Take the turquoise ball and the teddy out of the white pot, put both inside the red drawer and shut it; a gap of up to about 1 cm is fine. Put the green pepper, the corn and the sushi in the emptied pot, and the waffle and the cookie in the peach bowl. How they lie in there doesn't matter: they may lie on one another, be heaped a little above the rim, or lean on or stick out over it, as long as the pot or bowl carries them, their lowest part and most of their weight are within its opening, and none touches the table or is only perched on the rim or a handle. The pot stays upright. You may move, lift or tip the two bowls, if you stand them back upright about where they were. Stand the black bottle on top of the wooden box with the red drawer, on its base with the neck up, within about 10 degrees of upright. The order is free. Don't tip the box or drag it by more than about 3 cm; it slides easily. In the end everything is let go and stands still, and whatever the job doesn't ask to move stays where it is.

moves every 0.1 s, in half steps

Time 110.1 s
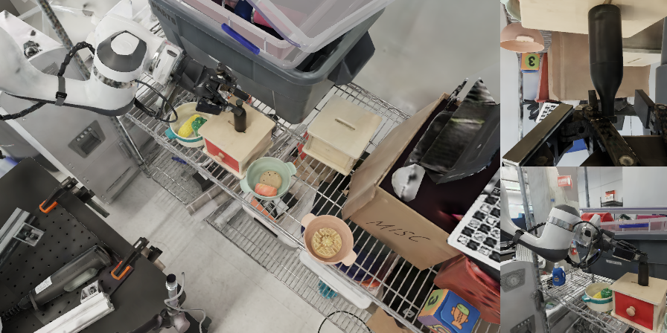C563 R496676378586540469534499594042e353603332

R496502500
R496502500
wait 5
R472488498
R444478496
R407458488499502510504
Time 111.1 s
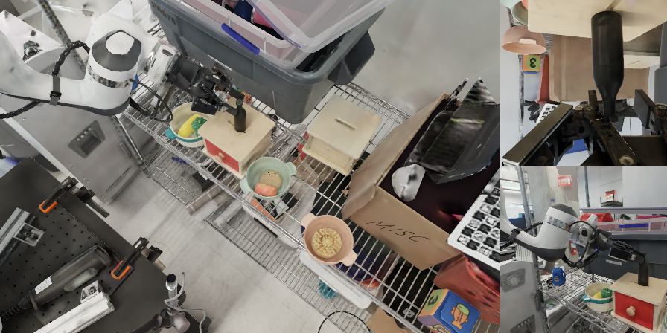C563 R491676379586541470533500594043e350600331

R383438478501502518500
R390426441502504532500
R406424406503506542500
R446450368504506554500
R480478348506506563500
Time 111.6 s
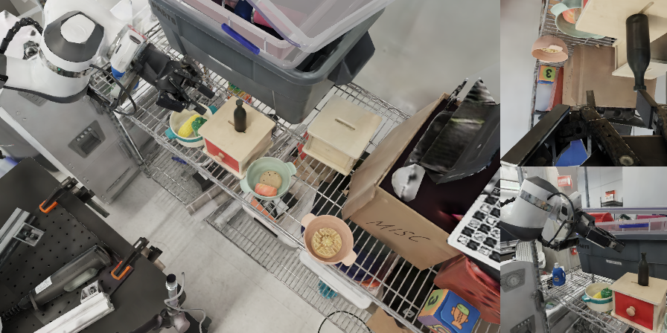C563 R476666368576557469533507594046e343579322

R525516363510504567500
R559542392514502567500
R575560425516500563500
R580562445514500557500
R584566465513502551500
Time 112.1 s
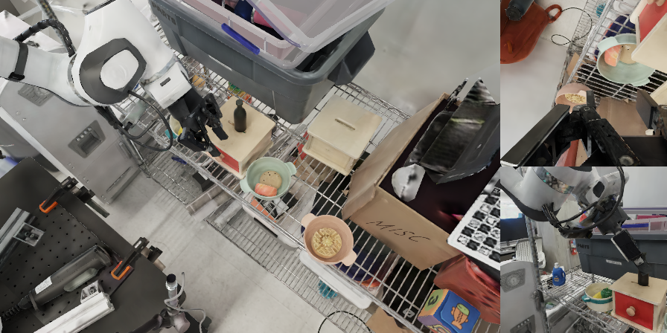C563 R484675348546585473529515595046e367563310

R588574478509502549500
R593590484505504550500
R599604486501504552500
R603616493499504548500
R602626497497504544500
